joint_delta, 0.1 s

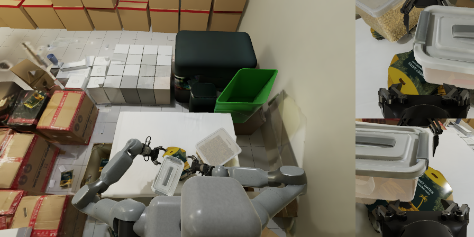R joints 8 29 -90 124 43 -14 10, 334 -11 109, 34 65 -68, 94 -25 24, 89. L joints 41 -35 8 -102 -1 4 66, 371 134 113, 0 -64 -76, -96 22 -19, 89. Camera 47 52 1307, 48 0 -88, 2 -100 2

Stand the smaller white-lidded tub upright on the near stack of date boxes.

R519458495523490500478499 L487525493496480495510499
